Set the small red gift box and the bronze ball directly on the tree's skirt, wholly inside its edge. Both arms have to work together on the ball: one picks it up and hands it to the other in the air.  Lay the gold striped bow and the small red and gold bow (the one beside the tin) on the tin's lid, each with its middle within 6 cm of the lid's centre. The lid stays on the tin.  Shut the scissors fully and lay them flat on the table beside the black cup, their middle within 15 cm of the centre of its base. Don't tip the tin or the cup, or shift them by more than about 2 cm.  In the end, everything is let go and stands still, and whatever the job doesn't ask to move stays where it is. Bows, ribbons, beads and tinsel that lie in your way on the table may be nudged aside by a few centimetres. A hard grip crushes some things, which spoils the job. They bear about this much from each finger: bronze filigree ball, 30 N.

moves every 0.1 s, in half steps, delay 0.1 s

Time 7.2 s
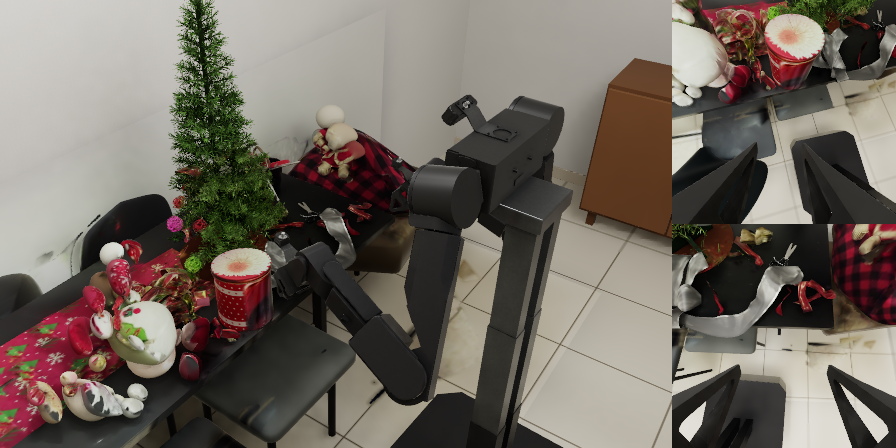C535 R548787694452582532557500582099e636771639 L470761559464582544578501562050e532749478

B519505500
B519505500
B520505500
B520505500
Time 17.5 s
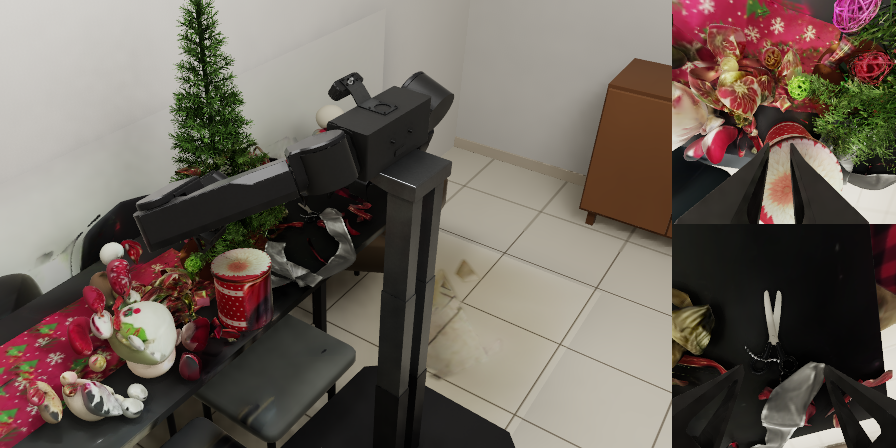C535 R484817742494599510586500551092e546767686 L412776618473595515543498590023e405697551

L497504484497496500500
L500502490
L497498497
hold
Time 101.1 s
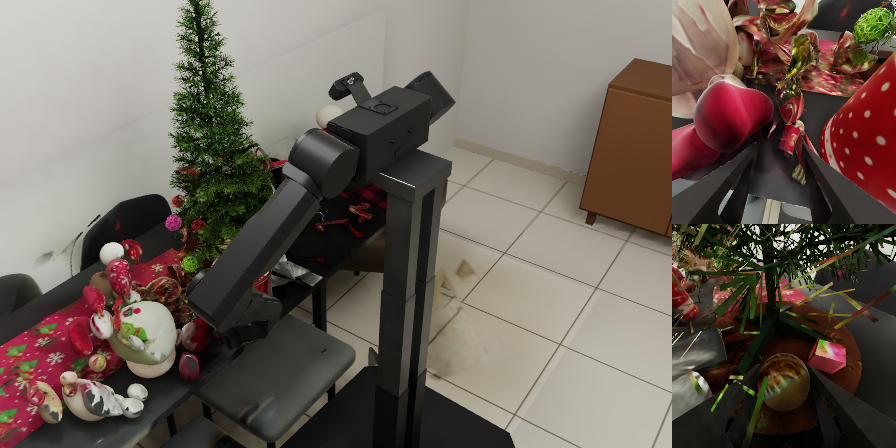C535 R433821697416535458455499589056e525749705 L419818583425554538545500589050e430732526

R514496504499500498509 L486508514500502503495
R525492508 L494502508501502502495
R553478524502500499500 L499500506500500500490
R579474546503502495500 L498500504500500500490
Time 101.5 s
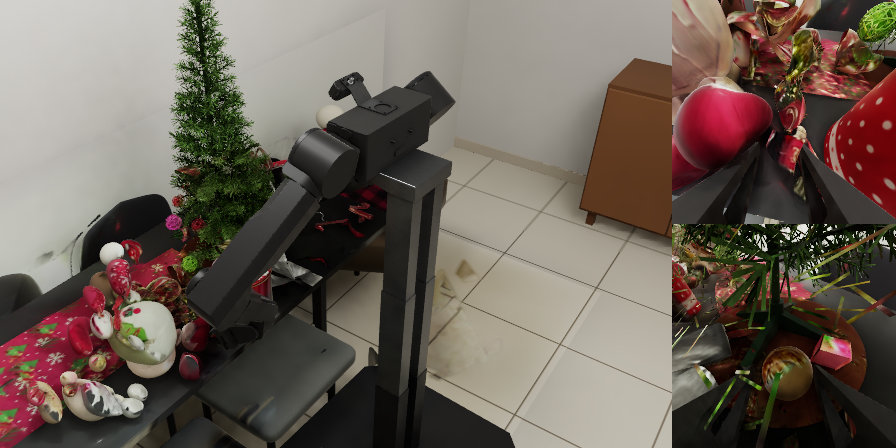C535 R436822696418538457454500589067e530749706 L417819584425553538545500589043e430733527

R592448572505502496500 L499500508502500499490
R590432579505502493500 L498498507501500502490
R575414573506502498500 L498498507501500502490
R568414568507500497500 L499500506502500499490
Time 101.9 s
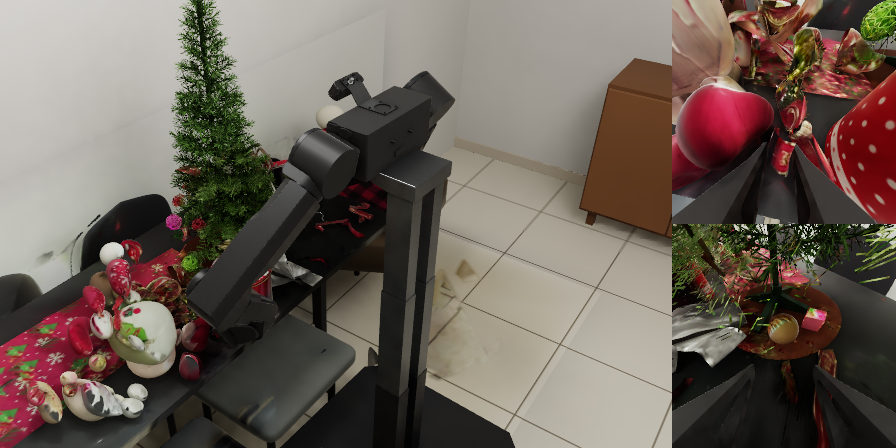C535 R454816708422548459455502589067e549747715 L417819584425554538545500589028e430733527

R548434546 L500500503500500500490
R531452534503500503500 L498498501500500500490
R515474516 L500500503500500500490
R506482508 L500500503500500500495
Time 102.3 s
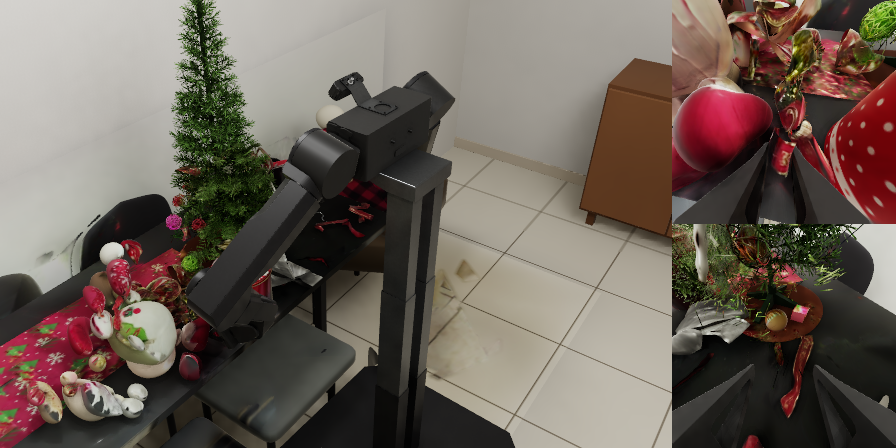C535 R462806716424551460454501589067e561741720 L416819585425553538545500589024e430733527

R504488507 L501500502502500499495
R505490509 L501500502500500500495
R505492509 L500500500500500500505
R505496506
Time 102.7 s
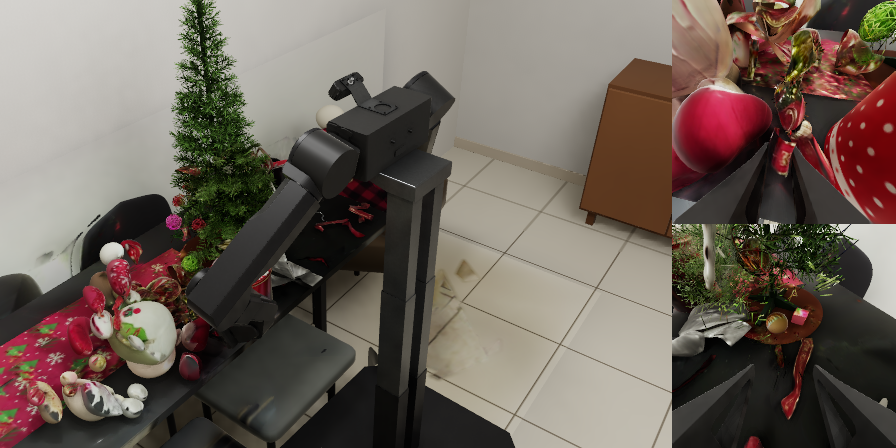C535 R462805717423551460454500589067e561741720 L416819585425553538545500589024e430733527

hold
hold
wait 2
L508486494
L514474489
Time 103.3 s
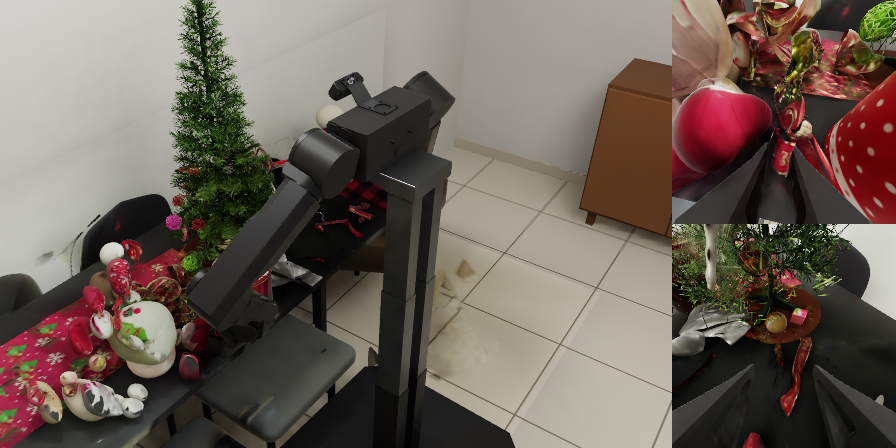C535 R463805717423550461455500589067e562741720 L416819585425553538545500589024e430732527

L523448484502504499500
L524430473
L516398469499506498500
L511374478500508497500
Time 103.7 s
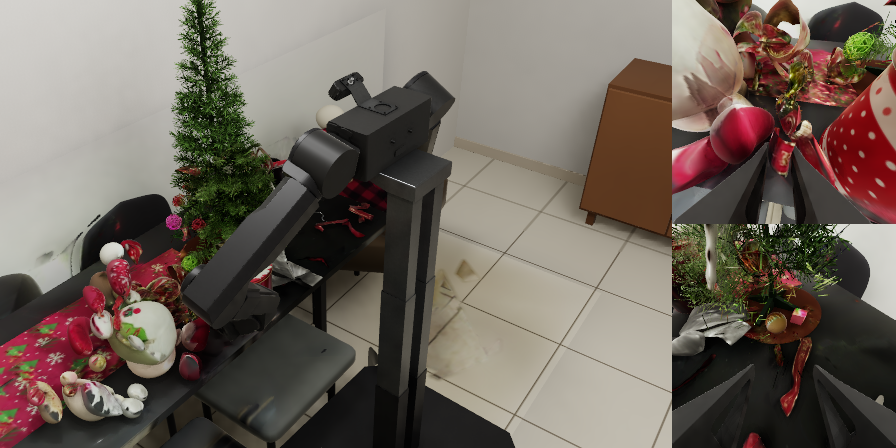C535 R463805717423550461455500589067e562741720 L419808583425552540547501588024e428725522

L504352486502508496500
L498342491504508499500
L510362512506510501500
L519388526503508500500
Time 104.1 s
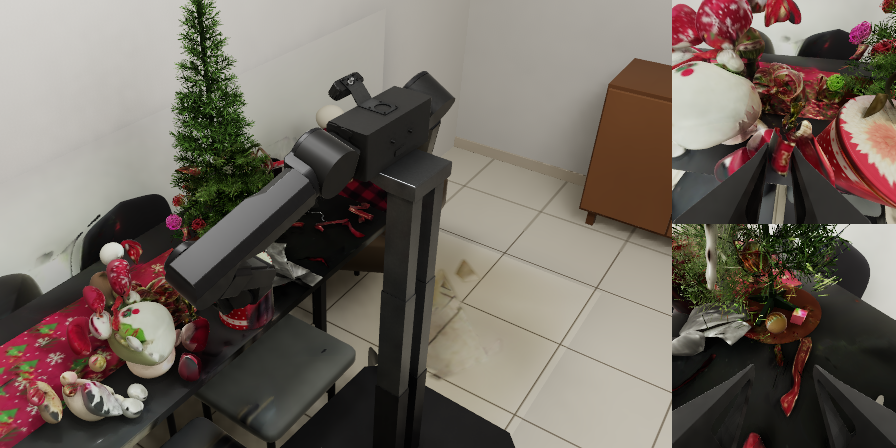C535 R463805717423550461455500589067e562741720 L418781579427554542551502586024e425706515

L541432572506508498500
L558460603506510498500
L567484623512510496500
L562492612512510496500
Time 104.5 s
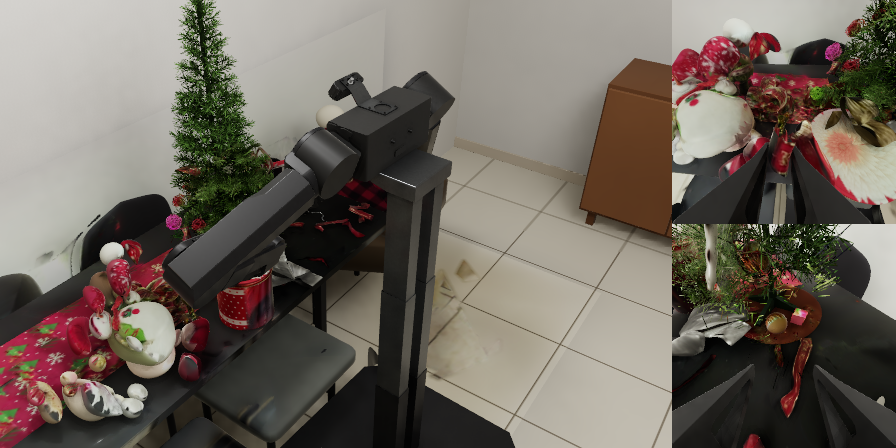C535 R462805717423550460454500589067e562741720 L425770590428554544554504584024e424709518

L539508567506506495500
L521516535
L505526503
L501532494
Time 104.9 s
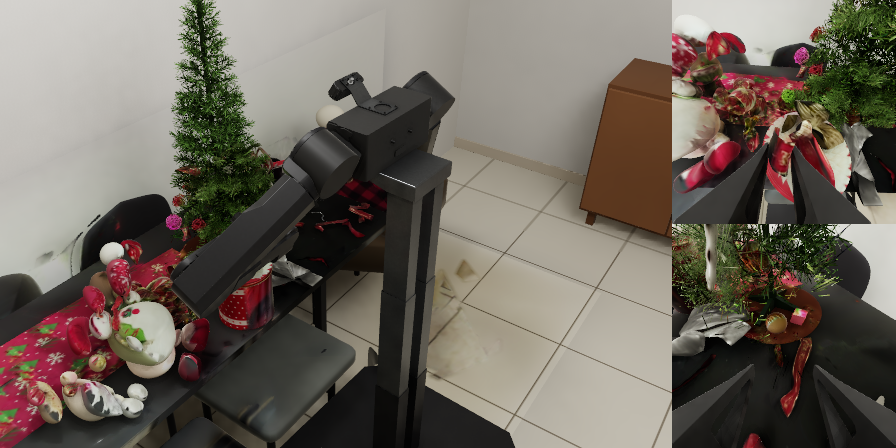C535 R463805717423550460454500589067e562741720 L432770604431553550558498582024e423725530

L502524493
L505518491
L506510495e497500505
L505510493e497500505
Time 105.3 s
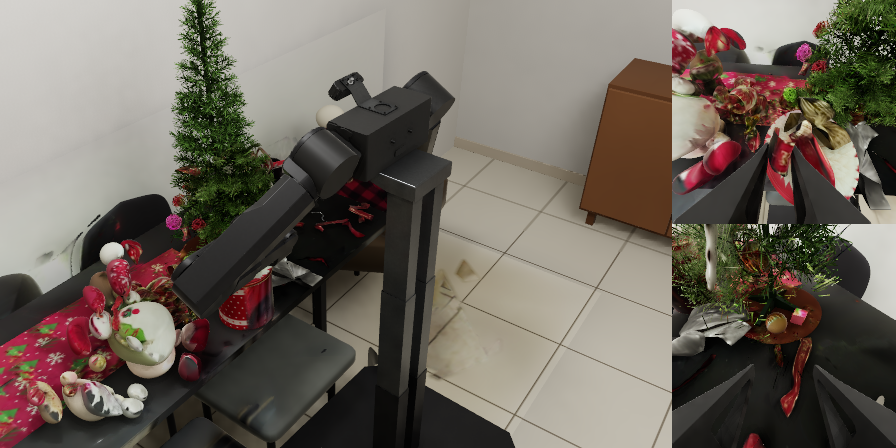C535 R463805717423550460454500589067e562741720 L431773603431553549557499582024e423725530

L500508497
L494502499
L500504497
L500504497
